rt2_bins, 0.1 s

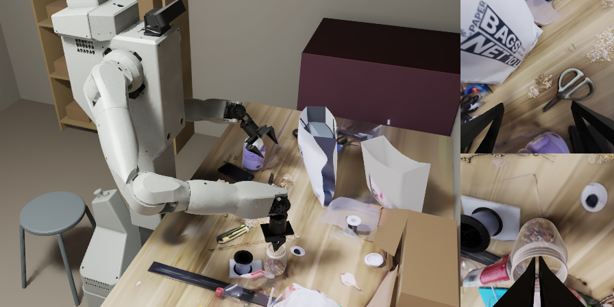R 620 -246 108, -1 -1 -100, 86 50 -1, 5. L 451 246 176, 71 -5 -70, -44 -81 -39, 90. Camera 884 -1454 1347, -28 78 -56, 94 34 0

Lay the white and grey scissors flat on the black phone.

0 129 128 133 128 128 128 243 130 129 126 130 132 124 11
